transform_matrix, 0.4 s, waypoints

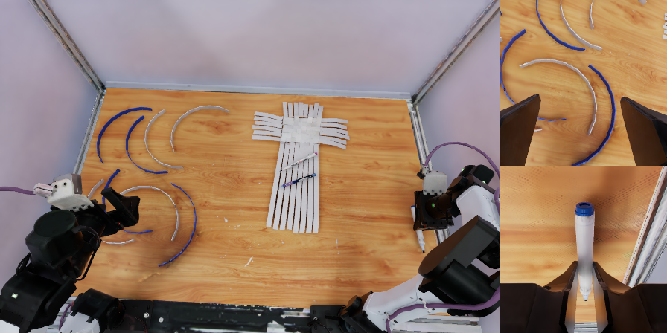R 247 -531 27, 12 -2 -99, -1 -100 2, 14. L 240 265 211, 89 2 -46, 17 -94 28, 87. Camera 49 -48 855, 41 1 -91, 2 -100 0
right matrix: 0.993 -0.013 0.120 0.247 -0.011 -1.000 -0.020 -0.531 0.120 0.019 -0.993 0.027; gripper: 0.014
left matrix: 0.431 0.168 0.886 0.240 0.329 -0.944 0.019 0.265 0.840 0.283 -0.463 0.211; gripper: 0.087

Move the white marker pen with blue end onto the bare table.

right matrix: 0.987 -0.004 0.164 0.258 -0.005 -1.000 0.003 -0.529 0.164 -0.004 -0.987 0.018; gripper: 0.000
left matrix: 0.431 0.168 0.887 0.240 0.329 -0.944 0.019 0.265 0.840 0.284 -0.462 0.211
